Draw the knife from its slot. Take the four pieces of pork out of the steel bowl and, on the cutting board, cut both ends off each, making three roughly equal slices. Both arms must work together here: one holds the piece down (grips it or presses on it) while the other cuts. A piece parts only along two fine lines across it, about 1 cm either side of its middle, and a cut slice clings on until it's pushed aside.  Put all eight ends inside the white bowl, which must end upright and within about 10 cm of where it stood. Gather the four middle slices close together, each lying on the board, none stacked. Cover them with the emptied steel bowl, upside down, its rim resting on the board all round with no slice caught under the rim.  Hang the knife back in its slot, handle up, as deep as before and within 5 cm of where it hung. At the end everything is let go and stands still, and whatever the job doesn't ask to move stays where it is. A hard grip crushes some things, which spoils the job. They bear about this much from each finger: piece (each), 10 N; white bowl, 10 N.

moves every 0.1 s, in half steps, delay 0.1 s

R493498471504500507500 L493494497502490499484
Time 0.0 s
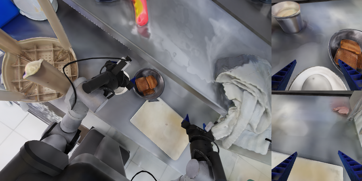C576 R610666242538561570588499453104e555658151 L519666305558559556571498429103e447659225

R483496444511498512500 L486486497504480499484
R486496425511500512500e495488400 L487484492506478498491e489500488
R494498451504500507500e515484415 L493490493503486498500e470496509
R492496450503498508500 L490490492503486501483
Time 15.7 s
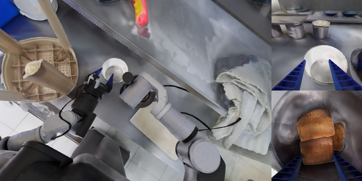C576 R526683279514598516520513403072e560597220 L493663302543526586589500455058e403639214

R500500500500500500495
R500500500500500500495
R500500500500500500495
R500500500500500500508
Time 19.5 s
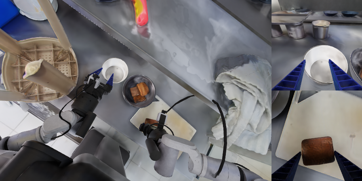C576 R553687232510595529594500467085e602593191 L493663302543526586589500455058e403639214

hold
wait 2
R499466498
R499432498
R493422543505514497500e486470522
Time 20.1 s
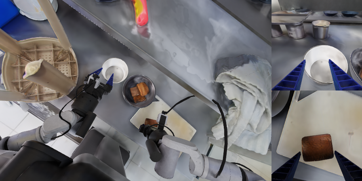C576 R553683231510596528594500467086e601592192 L493663302543526586589500455058e403639214

R484434576506530494500e460488556
R477450583507530496500
R484460576507526496500
R487468562505524497500
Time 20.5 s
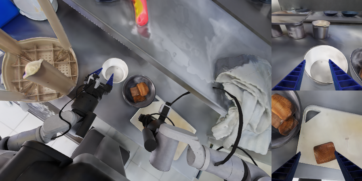C576 R550671243518594528587498451086e595587200 L493663302543526586589500455058e403639214

R485474563507524496500
R484478569508526494500
R484482559507522496500
R485486561508524497500
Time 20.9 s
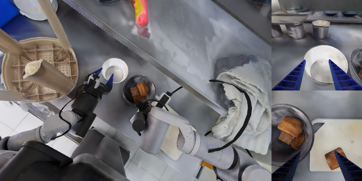C576 R546667256526592528577498436086e585586209 L493663302543526586589500455058e403639214

R486490568511528498500
R489490556509520496500
R495494549508520497500
R494498552509522499500
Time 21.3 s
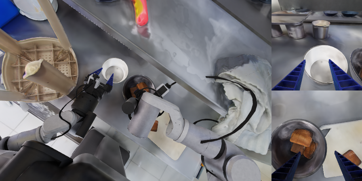C576 R544665268533590529566500425086e575587215 L493663302543526586589500455058e403639214

R496500548509520499500
R499500530506512498500
R500502524504510499500
R500506524506512501500e478494507
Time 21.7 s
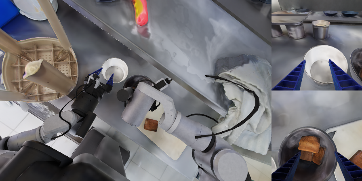C576 R543665275537588529556503418086e569588218 L493663302543526586589500455058e403639214

R499506523506512501500e478492507
R501502519504508499500
R500502514504506499500
R500502514503506498500
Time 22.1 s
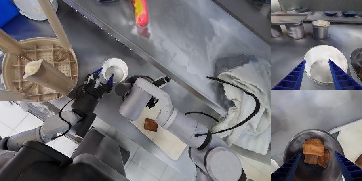C576 R542667279538588529551506414086e565587219 L493663302543526586589500455058e403639214

R500502514502506499500
R500502514503506501500
R502502513503506501500
R498502508
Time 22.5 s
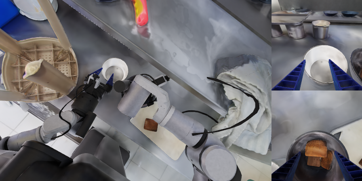C576 R542667282540587529547508412086e563588220 L493663302543526586589500455058e403639214

R501500504
hold
hold
R502528506497494502500
R501558509493488504500
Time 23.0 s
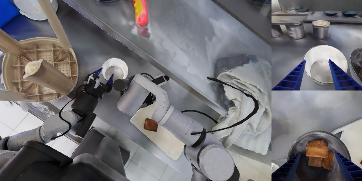C576 R542668283539587529547508412086e562589220 L493663302543526586589500455058e403639214

R502558503492490503500
R504556502488498508500
R503564505484502516500
R504542499492504510495
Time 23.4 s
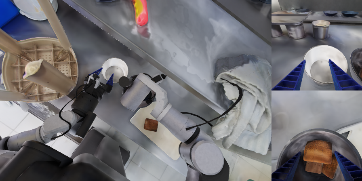C576 R542680284534591525552504415086e561595220 L493663302543526586589500455058e403639214

R503512498502504503495
R499500498503500501495
R504500499502500499495
R502502499500500500495
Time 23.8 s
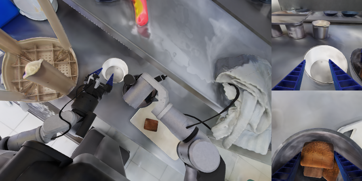C576 R542684284531592524550505414081e561598220 L493663302543526586589500455058e403639214

R502500499500500500495
R502500499500500500495
R500500500500500500495
R500500500500500500495
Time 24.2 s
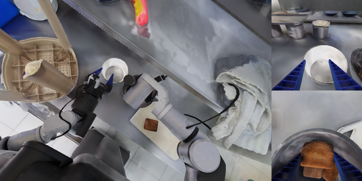C576 R543684284531592524551505414074e561598220 L493663302543526586589500455058e403639214

R500500500500500500495
R500500500500500500495
R500500500500500500495
R500500500500500500495
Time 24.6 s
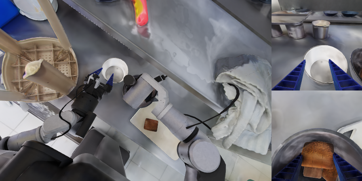C576 R543684284531592524551505414070e561598220 L493663302543526586589500455058e403639214

R500500500500500500495
R500500500500500500508
hold
R497472499506498494500
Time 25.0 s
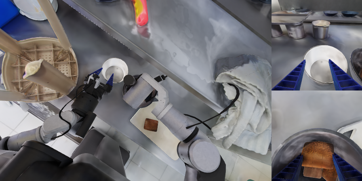C576 R543684284531592524551505414069e561597220 L493663302543526586589500455058e403639214

R496444498510494486500
R497420499510492486500
R499410498509494489500
R499442503507498496500
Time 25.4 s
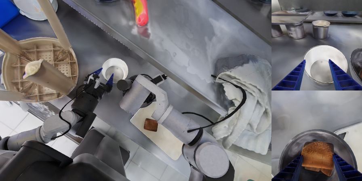C576 R543672283538588529553505415069e563592220 L493663302543526586589500455058e403639214

R496482501e504498499
Re504508499
hold
hold
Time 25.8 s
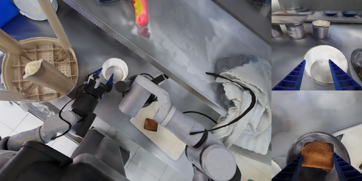C576 R542668283538587531554506416069e564589220 L493663302543526586589500455058e403639214

hold
R520494479498496494500
R539490457498494489500
R548492446495492486500
R527498465497494492500
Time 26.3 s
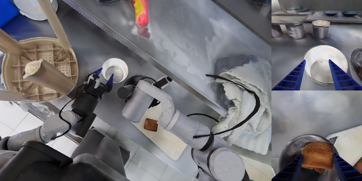C576 R548666277542585531556503417069e569587218 L493663302543526586589500455058e403639214

R529504468497494495500
R544506458497492495500
R555508449497490495500
R531506467498492497500
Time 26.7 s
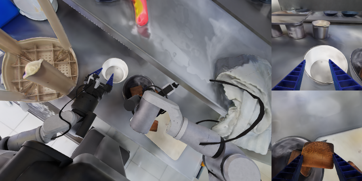C576 R556666269544584532561498420069e577586214 L493663302543526586589500455058e403639214

R530512470499492498500
R542516462500490500500
R556520450497490499500
R529514468498492501500
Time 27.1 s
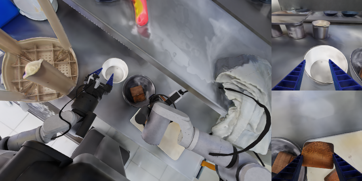C576 R564668262543584534565498424069e587585207 L493663302543526586589500455058e403639214

R529514468500492500500
R540516459501488502500
R552522445498488501500
R527514465498492501500
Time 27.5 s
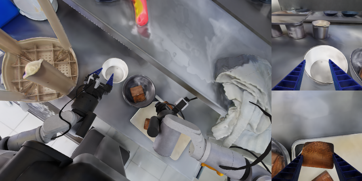C576 R572671255539584537571498429069e596585198 L493663302543526586589500455058e403639214

R523512463498492501500e533512456
R531512453501488502500e541512436
R542518438499490503500
R520512462499492503500
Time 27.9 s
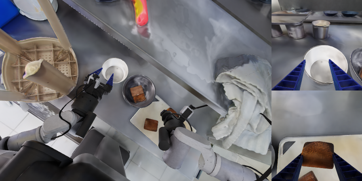C576 R579673246536584540575499434069e604586187 L493663302543526586589500455058e403639214

R519512460498494501500
R525512447501490502500
R535516430498490501500
R517512457498494501500
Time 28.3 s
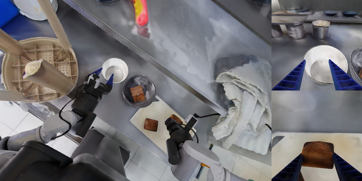C576 R585675237533584543579500439069e609585174 L493663302543526586589500455058e403639214

R513522462498496501500
R517534454499492503500
R517532454e510516447
R505536479e504530481
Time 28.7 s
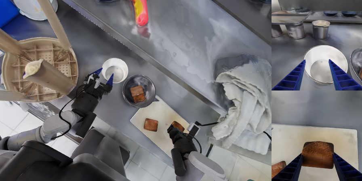C576 R589680228530585544582500443069e612585164 L493663302543526586589500455058e403639214

R497544499
R497532499500500500517
R499514496500500500517
R500502500500500500510
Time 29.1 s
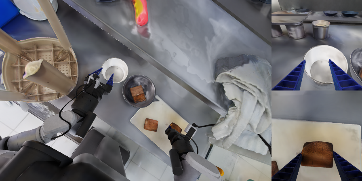C576 R589686227530585544583500444079e612590162 L493663302543526586589500455058e403639214

R498504497
hold
hold
hold
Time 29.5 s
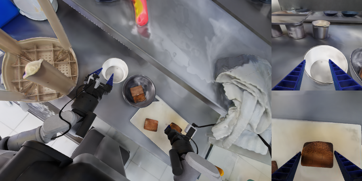C576 R589686227530585544583500444084e612589162 L493663302543526586589500455058e403639214

R500466500
R500432500
R483434528501488497500
R462460547497478495500
R457472554496478493500
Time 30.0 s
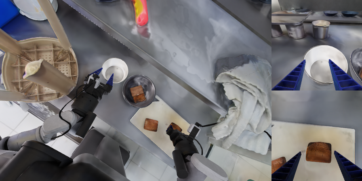C576 R587677229528586543585499447084e612584163 L493663302543526586589500455058e403639214

R459472554496478493500e488506557
R455474555496476493500e485508556
R453476556497478495500
R452478554495478496500
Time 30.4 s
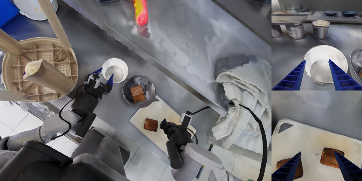C576 R578672239525586544592493463084e609585176 L493663302543526586589500455058e403639214

R452478554495480496500
R452480554495480496500
R451480553496478498500
R450478551496478498500e473504545
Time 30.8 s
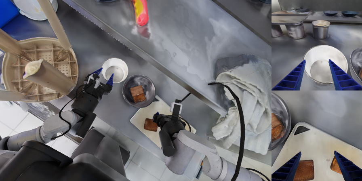C576 R568669249520588544597489478084e603583188 L493663302543526586589500455058e403639214

R447478550496480498500e471506546
R447480550497480499500
R447480550498480501500
R447480550498480501500
